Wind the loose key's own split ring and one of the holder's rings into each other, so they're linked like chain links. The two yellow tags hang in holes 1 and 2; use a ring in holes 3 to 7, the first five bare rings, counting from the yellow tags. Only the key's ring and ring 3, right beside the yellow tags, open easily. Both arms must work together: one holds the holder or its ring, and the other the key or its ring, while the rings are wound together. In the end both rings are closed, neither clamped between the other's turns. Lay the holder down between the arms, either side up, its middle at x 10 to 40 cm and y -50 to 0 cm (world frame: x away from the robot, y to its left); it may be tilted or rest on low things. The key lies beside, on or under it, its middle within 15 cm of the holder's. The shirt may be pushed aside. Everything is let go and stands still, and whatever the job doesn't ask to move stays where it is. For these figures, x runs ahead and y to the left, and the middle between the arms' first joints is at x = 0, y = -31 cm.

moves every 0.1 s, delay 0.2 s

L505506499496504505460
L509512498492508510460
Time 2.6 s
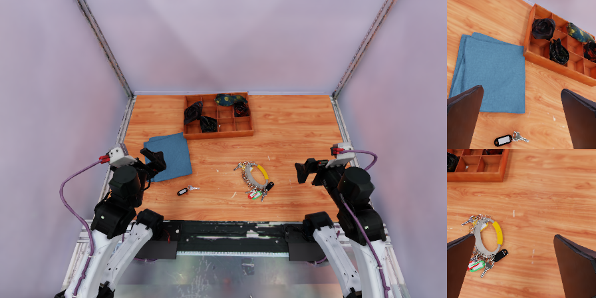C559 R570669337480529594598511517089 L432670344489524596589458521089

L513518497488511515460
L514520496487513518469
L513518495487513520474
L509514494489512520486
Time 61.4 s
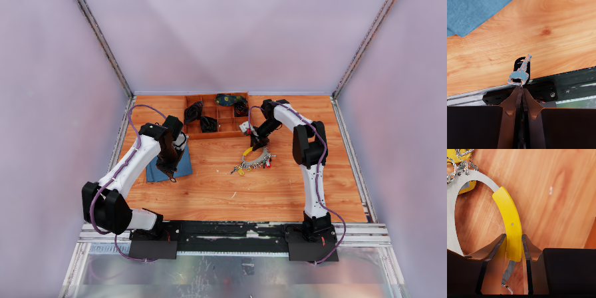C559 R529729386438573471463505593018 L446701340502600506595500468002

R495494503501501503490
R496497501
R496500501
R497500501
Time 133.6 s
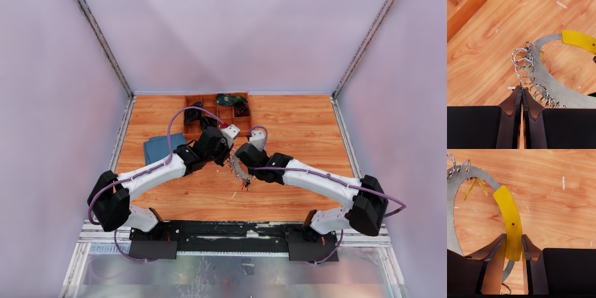C559 R528702353495571570599492515018 L503698361558561555570498429003

L500501503
L500501503
L501501503
L501501503
L501501502
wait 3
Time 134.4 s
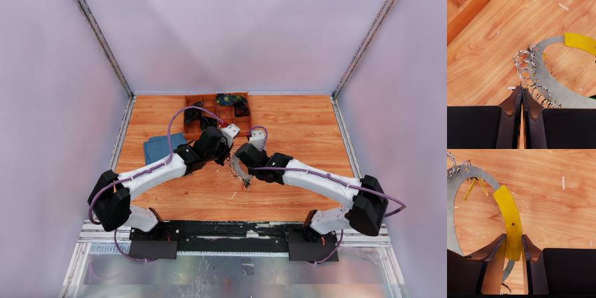C559 R528702353495571570599492515018 L503698362557560556571498429003

L501501501
L501501502
L502502503
L502501503
L501501502
R498500499
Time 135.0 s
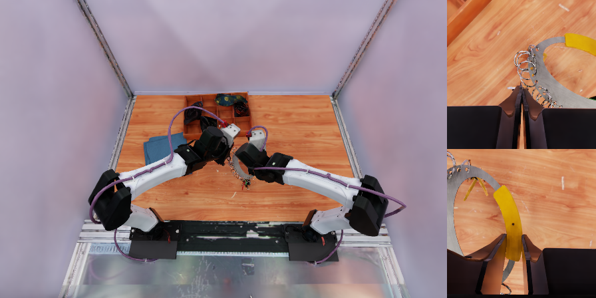C559 R528702353496571570599492514018 L503698363557560556571498429003

R498500499
R498500499
R498500499
R498500499
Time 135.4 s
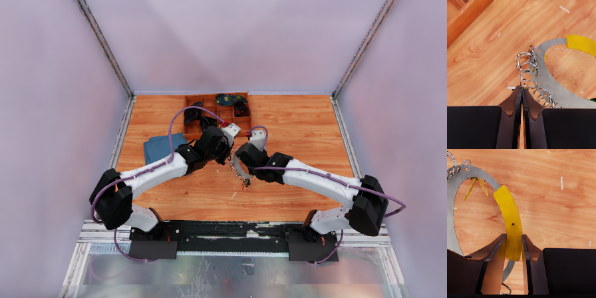C559 R528702353496571570599492514018 L504698363557560556571498430003

R498500499
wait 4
L500501498
L500501498
L499500499
L497500499
L497500499497499502498
L497500499495497503498
L498501499493496505498
L498502499492494506498
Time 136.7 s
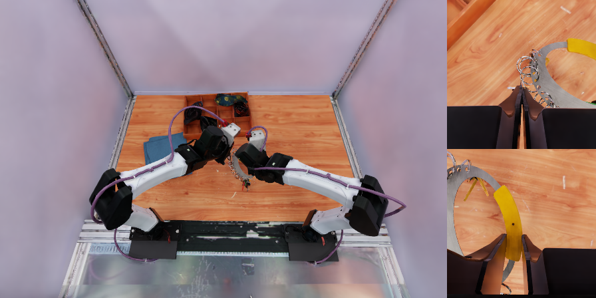C559 R528702352495572570599492515018 L503698364557560556571498430003

L498502499491493506498
L497503499491492507498
L496503498491491507498
L496503498491491507498
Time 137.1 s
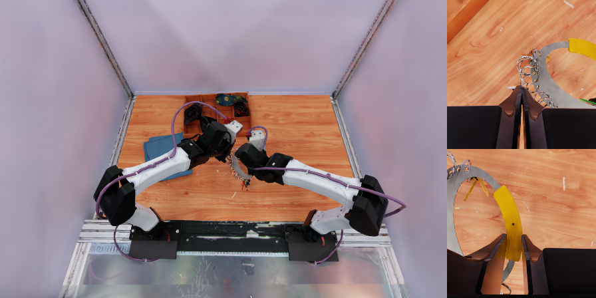C559 R528702353495571570599492515018 L504697364552567553573498432003

L495504497491491507498
L494504498491491508498
L494504497492491508498
L494504497492491508498
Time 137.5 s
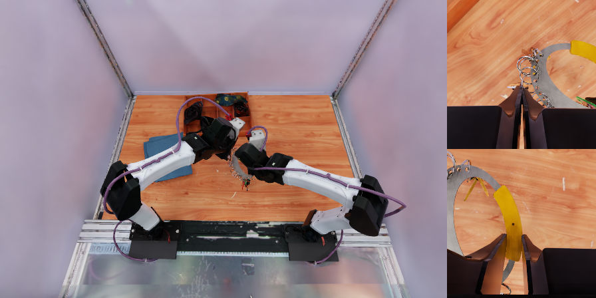C559 R528702353495571570599492514018 L504697365546573550576497435003

L494505497492490508498
L494505497491490509498
L493505496493492507498
L493505496495494505498
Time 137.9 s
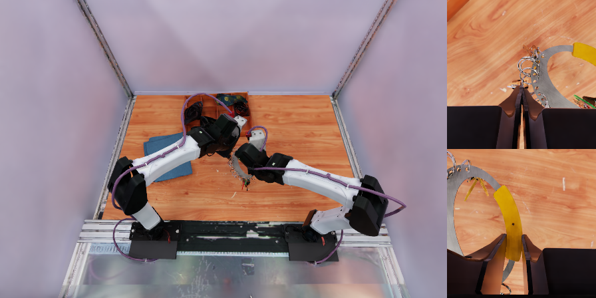C559 R528702353495571570599492514018 L504697365539579547580497440003

L493505496497495504498
L493505496498496504498
L494504497498496503498
L494504497499496503498
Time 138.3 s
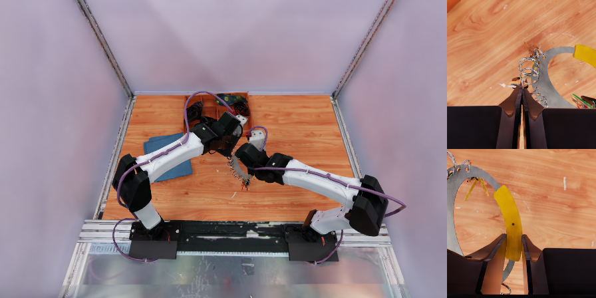C559 R527702353495571570599493515018 L504697365536582545581497442002

R502500500 L494504497499497503498
R502500501 L495504498499498503498
R503499501 L495503498499498503498
R502499501 L496503499
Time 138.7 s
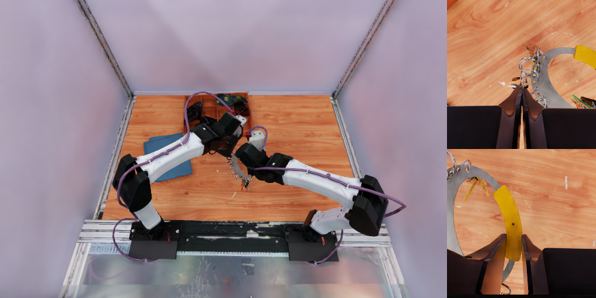C559 R527702352494572569599493515018 L504697364534582546583497444002

R503499501 L496503499
R503499501 L496503499
R503499501 L496503499
R503499501 L496503499
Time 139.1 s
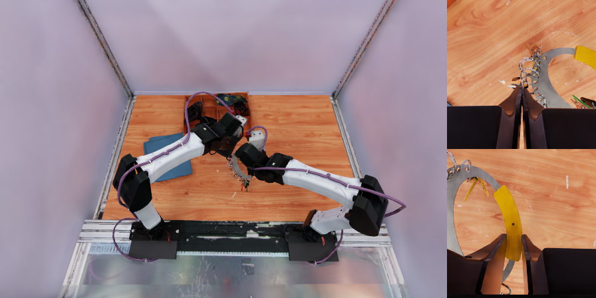C559 R527702352494572569599494516018 L504697364533583546583497445002

R503499501 L496503499
R503499501 L497503499
R502499501 L497503499
R502499501 L498502500
R502499501 L498502500
R502499501 L499502500
R502499501
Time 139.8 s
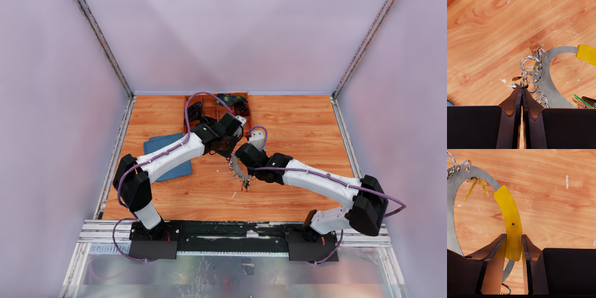C559 R527702352494572569599494516018 L503698364532583546584498445002

R501498502
R500498503
R500498503
R499498502
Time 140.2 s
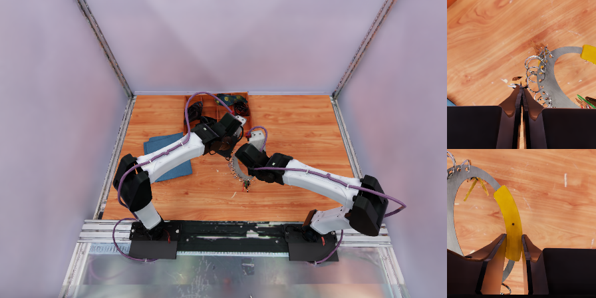C559 R528702352495573569598492516018 L503698364531583546584499446002

R499498502
R499498502
R498499501
R498499501
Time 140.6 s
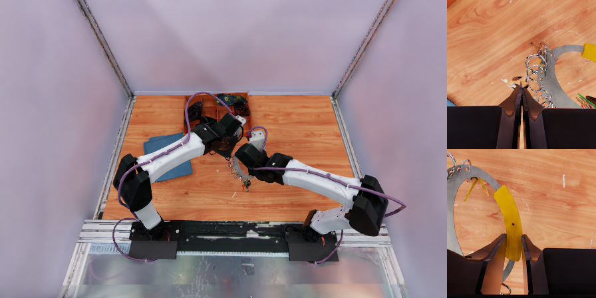C559 R528702352495572569599492515018 L503698364531583546584499446002

R498499501 L501501498498501501498
R498499501 L501502498496501502498
L502502498495500503498
L502500499494500503498
L502498498494499503498
L501498497494499504498
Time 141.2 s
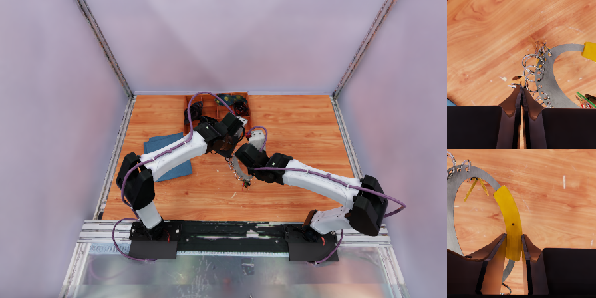C559 R528702352495572569599492515018 L503699364529585543584499445002

L501498497496499502498
L500498497497499501498
L500498498
L500498498
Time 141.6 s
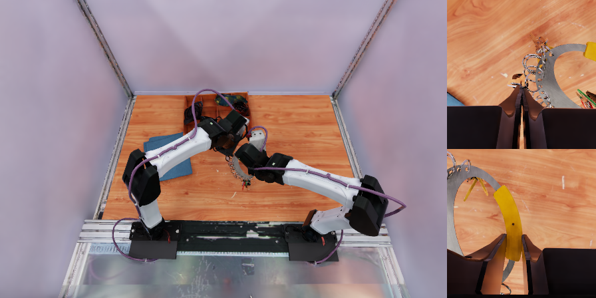C559 R528702352496572570599492515018 L503699364525588539584501445002

L501497499
L501497500
L501498500
hold
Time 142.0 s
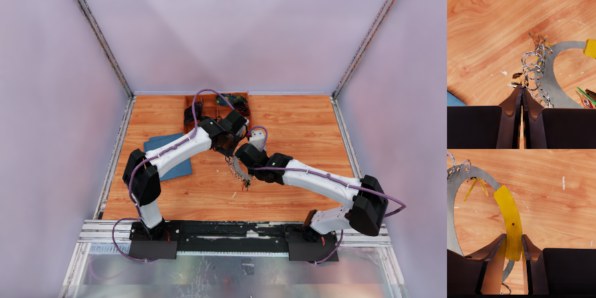C559 R528702353495571570599492515018 L503699364525589538584500445002

hold
hold
L501499501
L501498502
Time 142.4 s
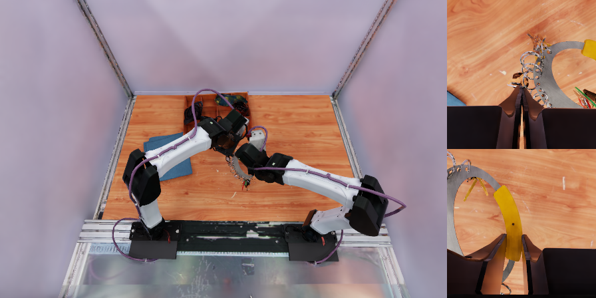C559 R528702353495571570599492515018 L503699364525589538584499446002

L502498502
L502498503
L502499502
L501499502
L502499502
L501499502
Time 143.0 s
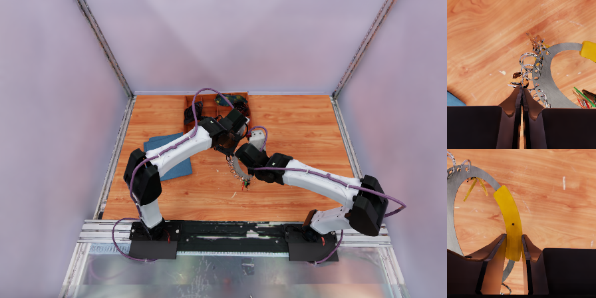C559 R528702353495571570599492515018 L504698364525589538584499446002

L502499502
L502499502
L502499502
L501499502
L501499502
L502499502
